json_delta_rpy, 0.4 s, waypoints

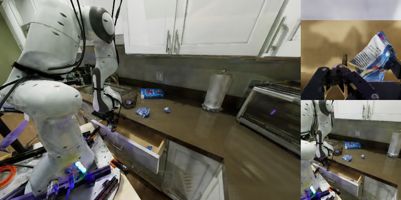R 255 238 -105, -1 0 -100, -26 97 0, 69. Camera 50 -421 448, 63 63 -45, 71 -70 1

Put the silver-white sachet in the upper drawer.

{"arm": {"position": {"x": 0.9, "y": 5.3, "z": -23.1}, "rotation": {"roll": 0.2, "pitch": -0.3, "yaw": 0.0}, "grip": 0.32}}
